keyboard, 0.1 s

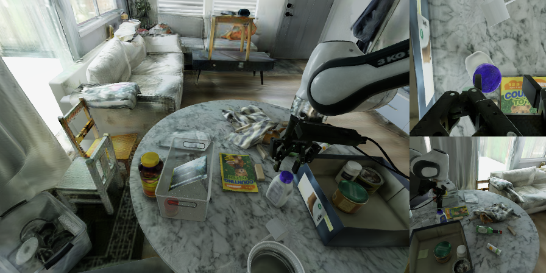R 267 433 401, -8 98 -20, -100 -8 1, 54. Camera 595, 3 63 78, 100 -5 0

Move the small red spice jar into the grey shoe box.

> a15 r1 s1 k1 e2
